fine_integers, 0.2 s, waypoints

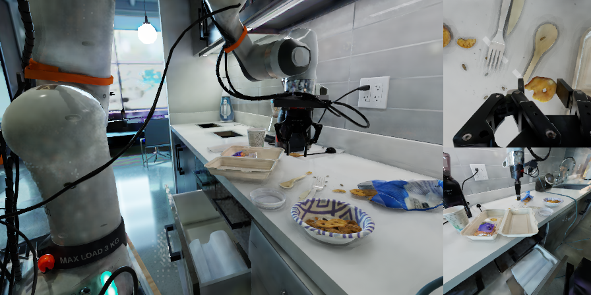R 574 -11 95, -2 -1 -100, -55 84 0, 44. Camera -13 -449 290, 55 80 -24, 82 -58 -4
57445,-1093,9463,8885,-29959,45,4402

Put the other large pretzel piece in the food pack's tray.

59601,3075,8861,9749,-29783,48,4380
